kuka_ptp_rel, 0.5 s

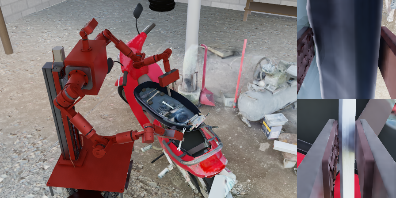R joints 134 -79 -90 -69 40 74 -67, 603 -247 758, 61 45 -65, 77 -52 37, 10. L joints -131 -80 -76 81 -20 -107 32, 526 284 736, 21 -7 -98, 71 70 10, 39. Camera 548 -1556 1937, -9 82 -56, 99 11 0

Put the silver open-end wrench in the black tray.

R: PTP_REL {A1 2.04, A2 -2.93, A3 1.84, A4 6.33, A5 -4.38, A6 -2.83, A7 8.28}
R: GRIP(0.0)
L: GRIP(0.0)
